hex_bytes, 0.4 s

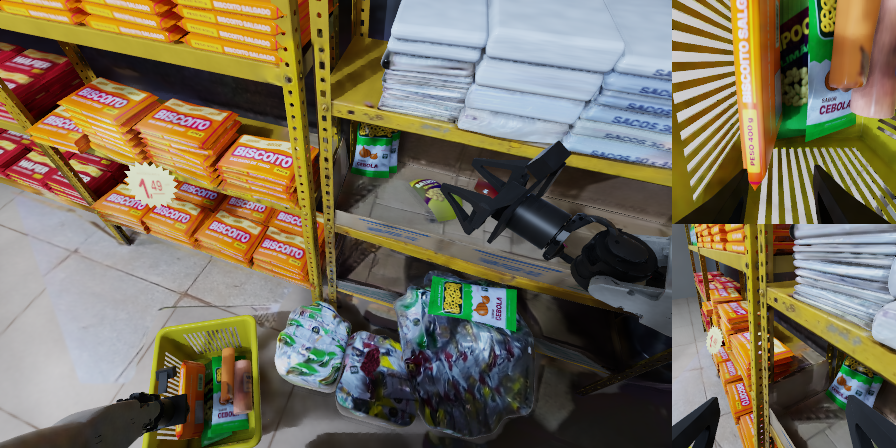R 195 359 358, -67 3 74, 74 0 67, 75. L -417 1016 130, 2 99 14, 98 -5 18, 39. Base. Camera 1242, 0 80 60, 100 0 0

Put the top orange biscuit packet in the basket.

8008008008008008002758A09964A981791280E8E4800800800
